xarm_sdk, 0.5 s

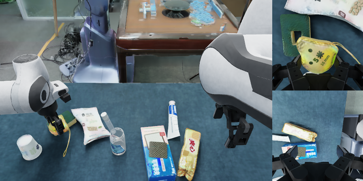R 329 -241 311, -2 1 -100, -100 -2 2, 85. L 525 306 75, -1 0 -100, -70 -71 1, 66. Camera 9 -23 747, 73 0 -68, 0 -100 -1
right.set_servo_cartesian([329.0, -241.4, 310.7, 178.8, 0.7, -89.0])
right.set_gripper_position(849)
left.set_servo_cartesian([525.0, 306.4, 75.5, 179.6, 0.5, -44.7])
left.set_gripper_position(662)

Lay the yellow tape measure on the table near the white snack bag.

left.set_servo_cartesian([438.6, 311.6, 41.0, 180.1, 0.3, -67.2])
left.set_gripper_position(263)
